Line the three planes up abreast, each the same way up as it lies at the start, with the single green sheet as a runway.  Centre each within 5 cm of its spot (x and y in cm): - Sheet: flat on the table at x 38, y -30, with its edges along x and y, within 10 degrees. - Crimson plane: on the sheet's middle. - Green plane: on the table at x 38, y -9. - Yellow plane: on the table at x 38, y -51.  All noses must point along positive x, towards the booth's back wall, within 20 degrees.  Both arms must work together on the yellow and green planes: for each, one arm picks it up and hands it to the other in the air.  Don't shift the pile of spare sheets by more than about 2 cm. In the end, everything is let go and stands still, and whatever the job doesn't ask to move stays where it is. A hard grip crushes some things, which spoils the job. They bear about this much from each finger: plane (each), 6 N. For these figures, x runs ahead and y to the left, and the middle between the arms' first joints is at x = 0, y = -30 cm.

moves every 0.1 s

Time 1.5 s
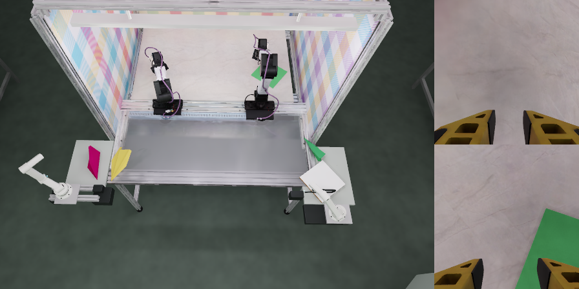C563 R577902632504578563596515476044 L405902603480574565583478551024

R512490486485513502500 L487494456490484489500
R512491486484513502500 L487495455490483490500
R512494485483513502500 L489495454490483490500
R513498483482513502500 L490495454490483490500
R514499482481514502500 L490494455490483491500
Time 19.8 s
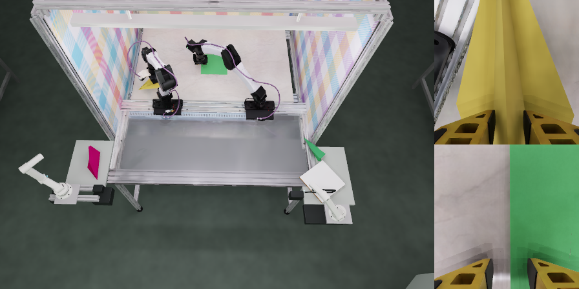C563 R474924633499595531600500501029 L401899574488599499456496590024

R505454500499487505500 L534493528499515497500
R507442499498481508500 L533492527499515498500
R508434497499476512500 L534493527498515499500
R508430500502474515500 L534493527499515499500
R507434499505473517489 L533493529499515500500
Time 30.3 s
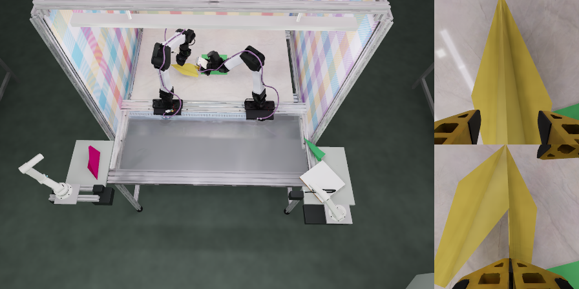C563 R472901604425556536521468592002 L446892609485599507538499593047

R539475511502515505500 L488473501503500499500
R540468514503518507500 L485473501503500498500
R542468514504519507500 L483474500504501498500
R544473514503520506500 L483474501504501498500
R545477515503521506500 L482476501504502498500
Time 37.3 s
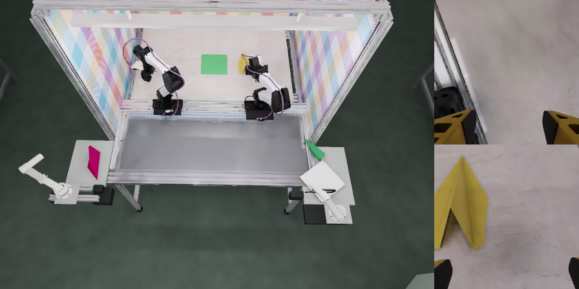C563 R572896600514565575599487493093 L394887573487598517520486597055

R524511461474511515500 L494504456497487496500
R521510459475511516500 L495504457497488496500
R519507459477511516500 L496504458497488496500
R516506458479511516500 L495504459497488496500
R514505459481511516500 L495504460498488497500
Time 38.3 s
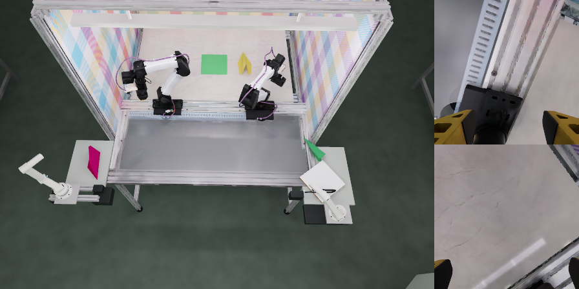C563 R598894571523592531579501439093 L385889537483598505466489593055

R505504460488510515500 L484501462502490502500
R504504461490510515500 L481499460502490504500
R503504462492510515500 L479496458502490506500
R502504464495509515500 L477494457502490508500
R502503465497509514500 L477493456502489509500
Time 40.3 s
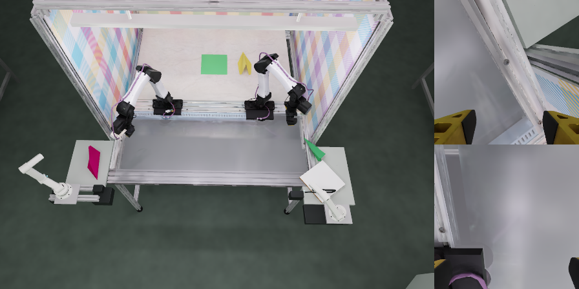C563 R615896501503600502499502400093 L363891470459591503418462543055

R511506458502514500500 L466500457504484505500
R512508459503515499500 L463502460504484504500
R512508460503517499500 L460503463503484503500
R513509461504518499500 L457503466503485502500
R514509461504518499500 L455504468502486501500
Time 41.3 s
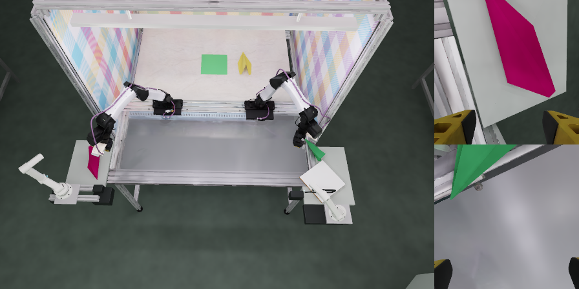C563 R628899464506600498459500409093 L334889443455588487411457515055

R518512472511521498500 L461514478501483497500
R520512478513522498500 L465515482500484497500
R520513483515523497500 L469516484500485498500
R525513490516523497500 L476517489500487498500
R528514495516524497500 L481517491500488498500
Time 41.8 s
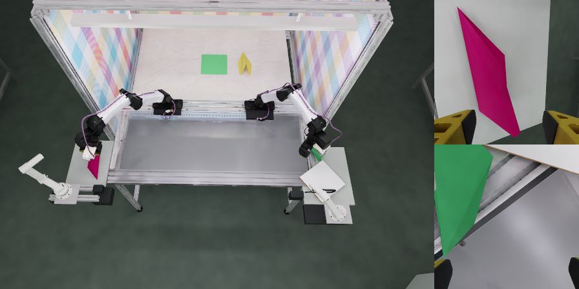C563 R639899448510599496437503422093 L322890436456587478411455503055

R530514504514522498500 L487517494501491497500
R529515512513520499500 L490515496501494497500
R527515520512515500500 L492515499501496497500
R523515521511512501500 L495516502502497497500
R517516520510510502500 L495516503502497497500
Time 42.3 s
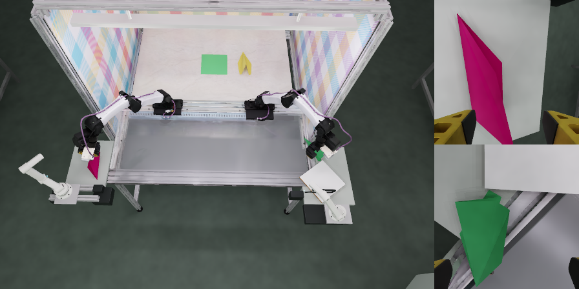C563 R651899446513599495423507437093 L320890433457587475410455499055

R511516517509508502500 L494516503502498497500
R508517515508507503500 L494516503502498497500
R503517514508505503500 L494515503502499498500
R503517513507504503500 L496511502
R503517513507503503500 L499503499
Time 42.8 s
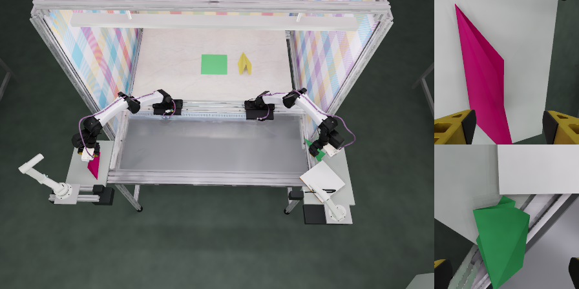C563 R656899448514599495419508442093 L318894435459588476409458497055

R504517512506503503500 L501500498
R504517511505502503500 L501500498
R502517509505502504500
R501517507505501503500
R499517506505501503500
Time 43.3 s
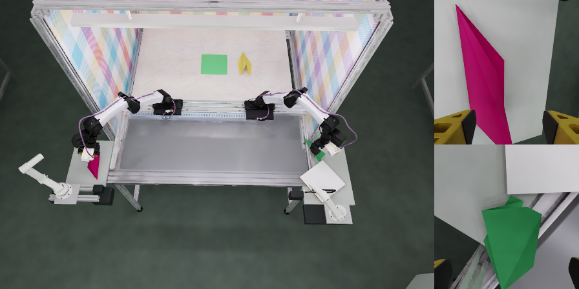C563 R658899450513599494417508444093 L318894435460588476409458497055

R498518506506501503500
R498517506505500503500
R498517506505500503500
R498517506505500503500
R498517506506500503500
R498516506505500503500
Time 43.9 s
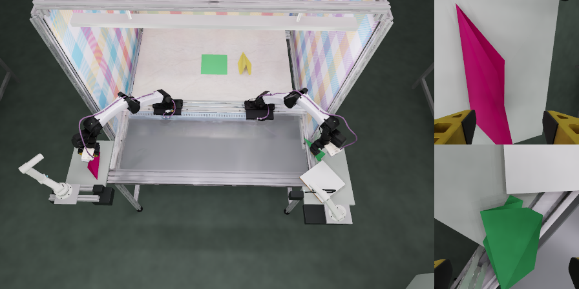C563 R658901450512599495417507445093 L318894435460588476409458497055

R498512505505500502500
R498504505503499501500 L499498499
R498499505 L499497499
R499498504 L499497499
R499498503 L499497499
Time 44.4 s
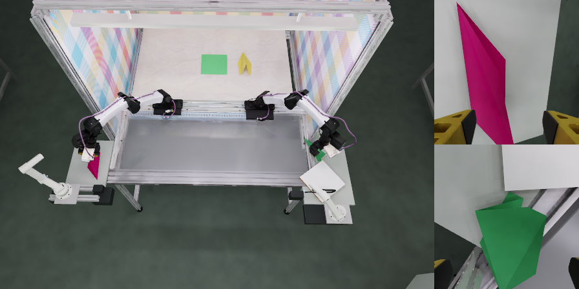C563 R657904451510600498417507445093 L319895435460589477409458497055

R499498502 L499497499
R500498501 L499498499
L498498500
L499498500
L499498500
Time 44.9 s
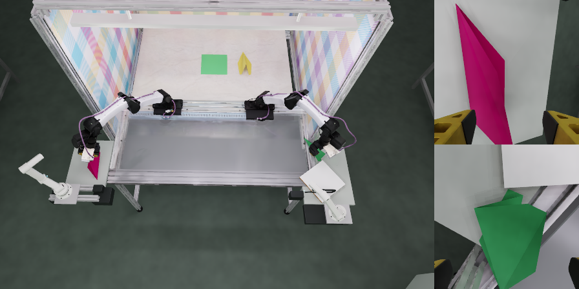C563 R657904451509600498417507445093 L318895435460588476409458497055

R501498500
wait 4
R499501501501499501500 L499502500
R497503503501497503500 L497506500501500500500
R494511504503496506500 L496514500502501500500
R492520506505495508500 L495522500504501500500
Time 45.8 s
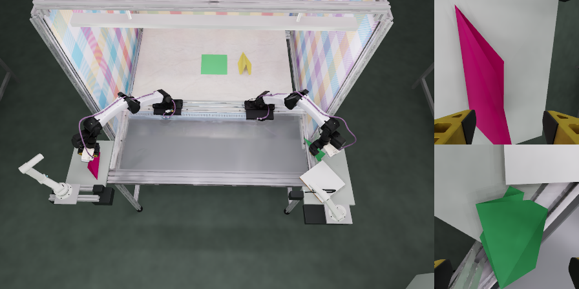C563 R657903452508600500418507443093 L318894434459588476410457497055

R492529506506496509500 L495531500505501499500
R492536506507497510500 L496539501507501498500
R493535505506498509500 L496539502507501498500
R493531504505499508500 L497535503506501498500
R493525503504499507500 L497526502505500499500
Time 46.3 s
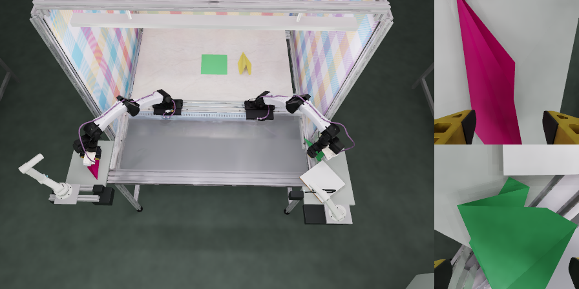C563 R655913454502600508419506442093 L318904434462590480408460495055

R494522503503499506500 L498523502504500499500
R494521503503499506500 L499523503505500499500
R494520503503499506500 L499522503504500499500
R494517502502499506500 L503520504504500498500
R494515502502499505500 L507519505505500496500
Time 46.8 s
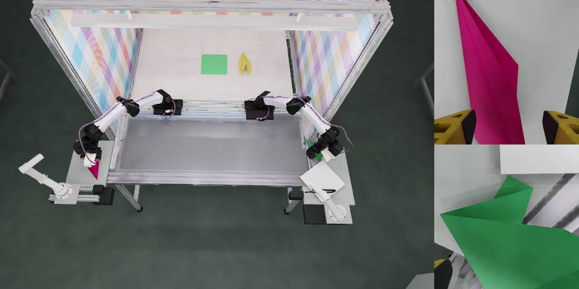C563 R655917454499599510419505442093 L318908434463591481408461495055

R495511502501499504500 L513514506504499495500
R495509502501500504500 L516509505503499494500
R495509501501500504500 L517509506503499494500
R495509501501500504500 L516497503501499495500
R495509502501500504500 L517491501500499495500
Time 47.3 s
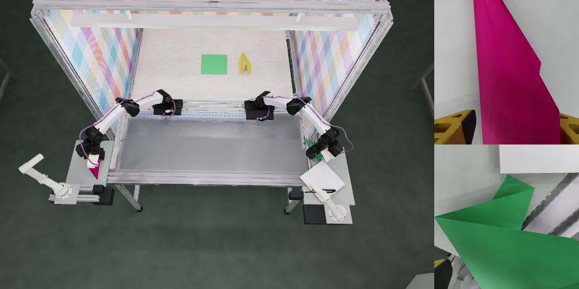C563 R655919455498599511419505442093 L320914437468594486406466493055

R496506502501500503500 L517485499499498496500
R497503500 L519485500499498495500
R497500500 L521485501499498495500
R498500499 L523484502500498494500
L520483501499499495500
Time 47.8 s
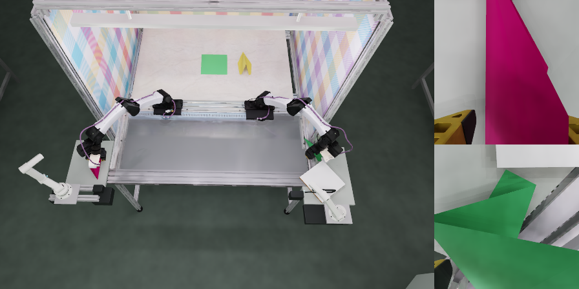C563 R654920455496599512419504441093 L323915437471595485405470492055

L516483500499499497500
L514483501
L513484502
L512484501
L512484501
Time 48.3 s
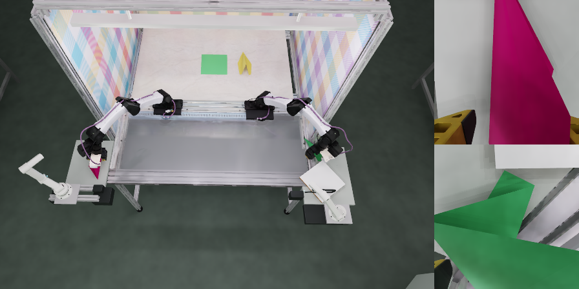C563 R654920455496599512419504441093 L325914437472595485405470491055

L510485500
L507490501
L504498502
L502504503
L500505503
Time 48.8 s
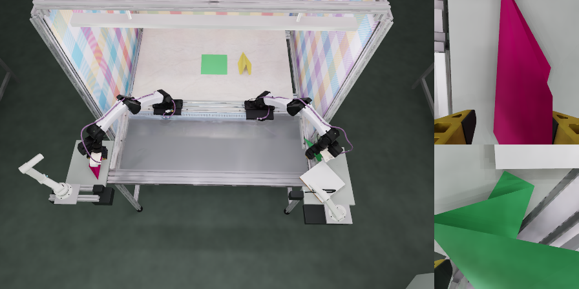C563 R654920455496599512419504441093 L327909436473595484405471491055

L499505501
L499504501
L499503500
L499503501
L499503500
L499503500
L498502500
L498502500
L498502500
L498502500
L499502500
L499502500
L499501500
L498500499
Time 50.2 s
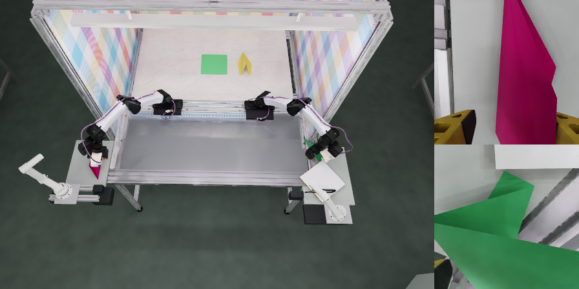C563 R654920455496599512419504441093 L327910437474595484404472491055

L498500498
R497500499 L499500499
R495500498499500501500 L500500499
R492500496 L501500499
R490500495498499502500 L502499499
R486500493497499502500 L501497499
R483499491497499502500 L500496499
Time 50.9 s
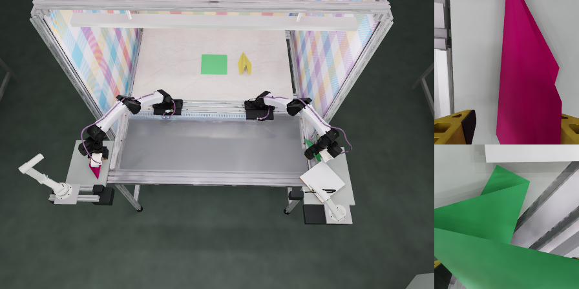C563 R652921455493599513419502441093 L327912437474595485404472491055

R482496487496500501500 L500495499
R484490482493499499500 L501495499
R485488480492499499500 L501495499
R484486480491498499500 L500495499
R482486478490499499500 L500494499
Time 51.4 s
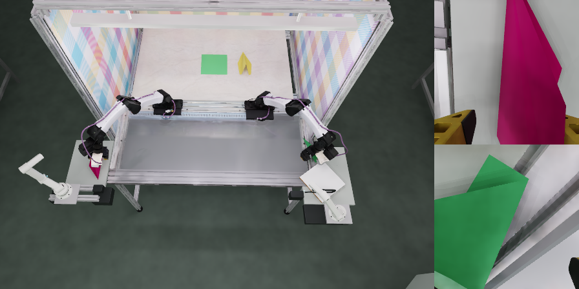C563 R646923454490599514419500441093 L328912437474595485404473491055

R480486477490499499500 L500493499
R480486476490499500500 L500493498
R480486476490499500500 L500494499
R486485480490498500500 L500496499
R486484481490498500500 L500498499500500500460
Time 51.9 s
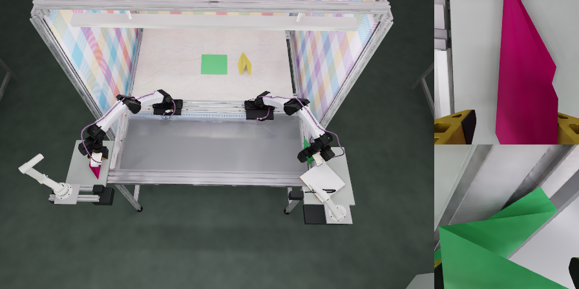C563 R641923451489599511419498441093 L327911437474595484404472491046

R483484480490498501500 L500499499500500500460
R482484479490499501500 L500499499500500500469
R479484478490499502500 L500499499500500500489
R477485477491500502500 L500499499
R476485478491500503500
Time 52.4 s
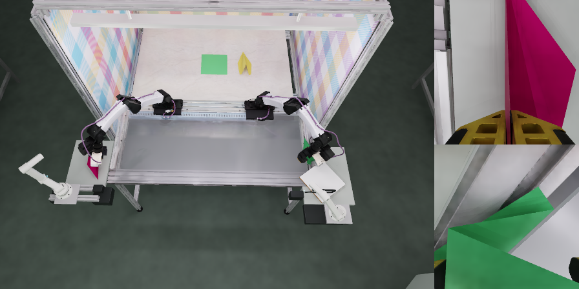C563 R641923450491599510420498440093 L327910437473595484405472491003

R475486478491500503500
R473486477490500504500 L501502501
R473486477491501504500 L502504502
R474486478491501504500 L502504502
R474486478491501504500 L502504502
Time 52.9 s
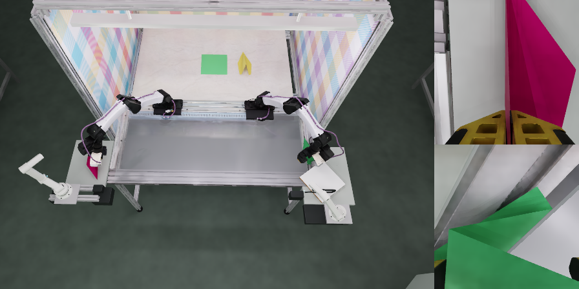C563 R641922450492599509420499440093 L327910436473595483405471492003

R474486478491501505500 L502504502
R474487478491501505500 L501504502
R474486478491501505500 L501504502
R474486478491501505500 L501504502
R474486478491501505500 L501504502
R474486478491501505500 L501503501
R474486478491501505500 L501503501
R474486478491501505500 L501503501
R474487478491501505500 L501503501
R474486478491501505500 L500503501
R474486478491501505500 L500503501
R474486478491501505500 L501503501
R474486478491501505500 L500503501
R474487478491501505500 L500502501
R474486478491501505500
R474486478491501505500
R481489484493502504500
R488491489495503502500
R494493495497505501500
R500495500499506501500
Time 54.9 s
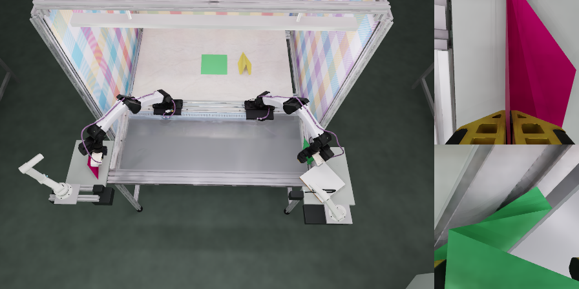C563 R641922450492599509420499441093 L328910437474595484404472491003

R500494499499508501500
R500494498498509501500
R500494499498513501500
R500495500498516502500
R501490499496519503500
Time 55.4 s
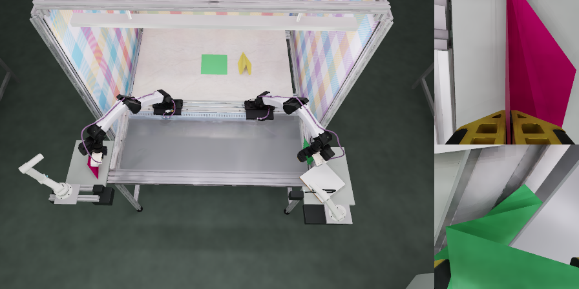C563 R642920449492599508413497451093 L328910437474595484404472491003

R502487498494520503500
R502483497492520504500
R503479498491519505500
R506470496487517505500
R507465495485515505500
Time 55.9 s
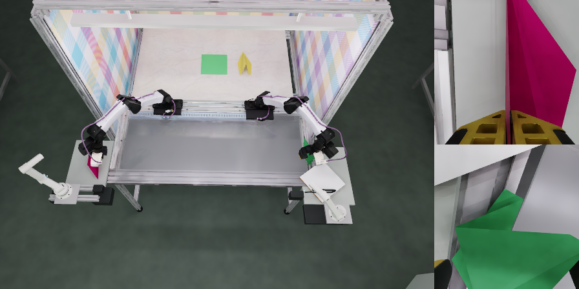C563 R643915447489599501405490470093 L328910437474595484404472491003

R505464495484512505500
R504462494483509505500
R502463494484507504500
R501463494485505503500
R500465494487504502500
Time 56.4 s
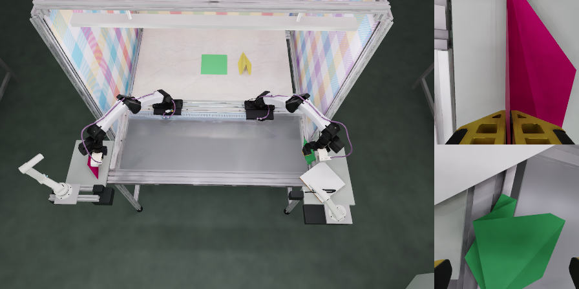C563 R646909446482598489404480479093 L328910437474595484404472491003

R500467495489503501500
R499470495491502500500
R499475497493502499500
R499479498494502499500
R500480498494501498500
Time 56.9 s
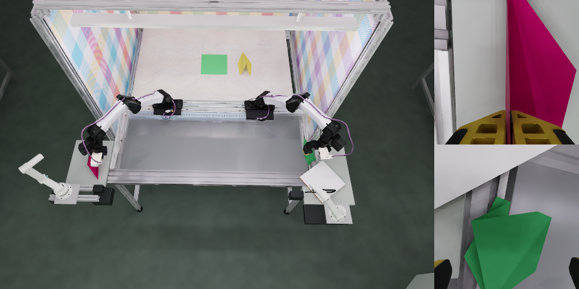C563 R646906446480597486404477481093 L328910437474595484404472491003

R500480498494501498500
R501480498494501498500
R501481498494501498500
R501484499495501498500
R500491500
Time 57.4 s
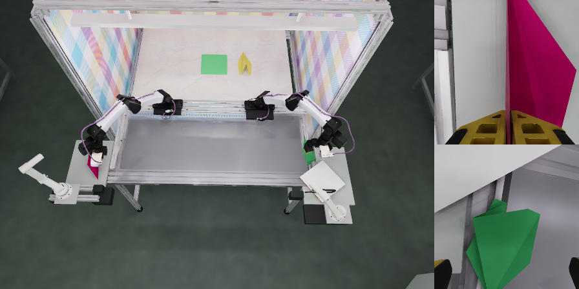C563 R646900445481596481404478483093 L328910437474595484404472491003

R500500499
R501506498
R502507498
R502507498
R502506498
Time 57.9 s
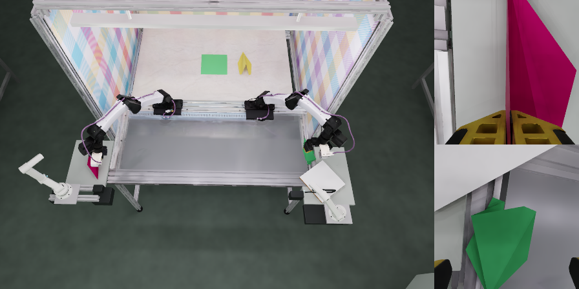C563 R645899445481596481404478484093 L328910437473595484404472491003

R502506498
R502505498
R501504499
R500504499
R500504500
R500504500
R500504500
R500504500
R500504500
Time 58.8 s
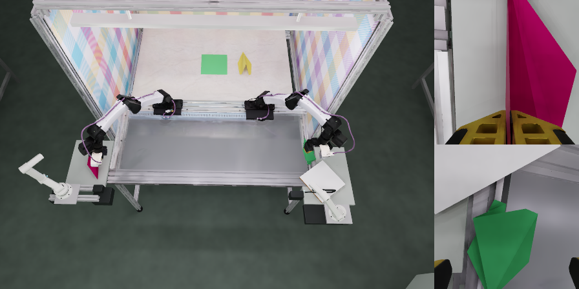C563 R646900445481596480404478484093 L328910437473595484404472491003

R500504500
R500503500
hold
hold
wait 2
R500503500500500499500
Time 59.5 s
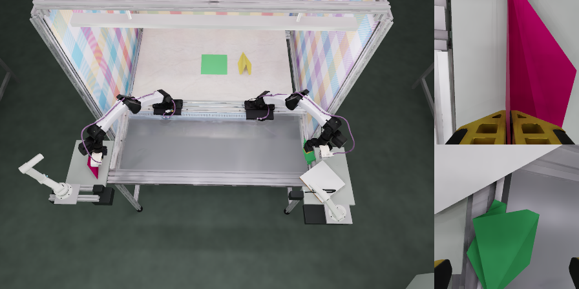C563 R646901445481596480404478484093 L328910437473595484404472491003

R500506500499500498500
R498513502498501495500
R498514503496501492500
R501506500493502489500
R510493495490501486500
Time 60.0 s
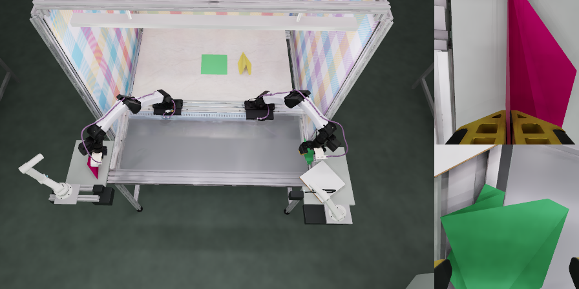C563 R642915449477596484405475483093 L328910437473595484404472491002

R514483490490501486500
R513485491492501488500
R510488494495501490500
R507488497496501492500
R505487497497501493500
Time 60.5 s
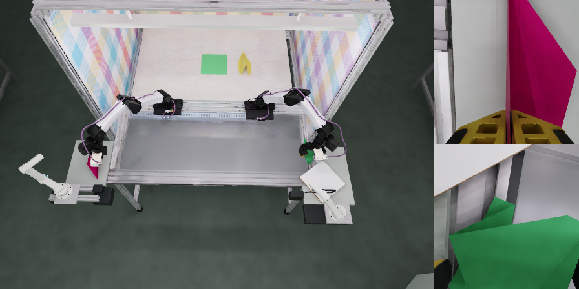C563 R643918447482596479404479484093 L328910437473595484404472491002

R504487496497501493500
R503487497497501493500
R501488497498501494500
R500488496498501494500
R501485495498501493500
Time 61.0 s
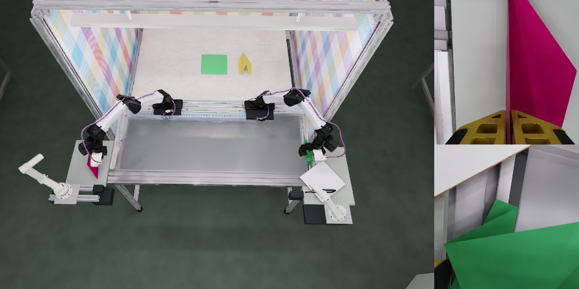C563 R643920447483596478403479484093 L328910437473595484404472491002

R500485496498501494500
R501483497498501494500
R502482497498500494500
R502481498498500494500
R502481498498500494500
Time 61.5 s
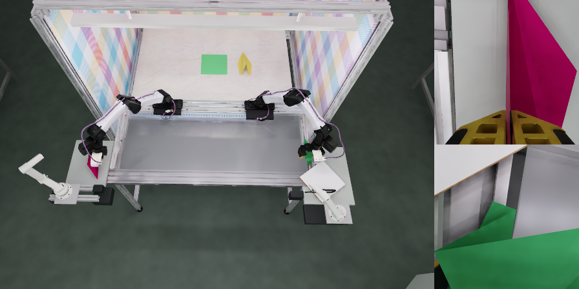C563 R642921447484596478403480485093 L328910437473595484404472491002

R502481498498500495500
R503485497498500496500
R502493499
hold
R500503500
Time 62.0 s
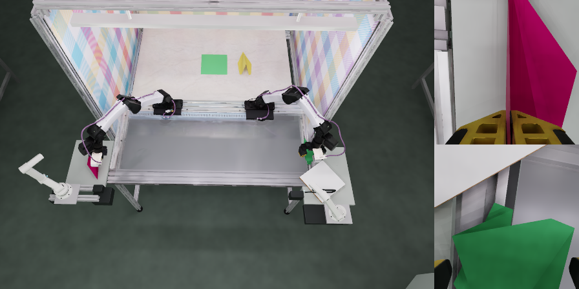C563 R643916446488596476402484486093 L328910437473595484404472491002

R500503500
R500502500
R499503500
R500502500
R500502500
R499502500
R500502500
R499502500
R500502500
R500502500
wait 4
R500502500
hold
R500502500501500501476
R500502500501500501476
R500502500501500500487
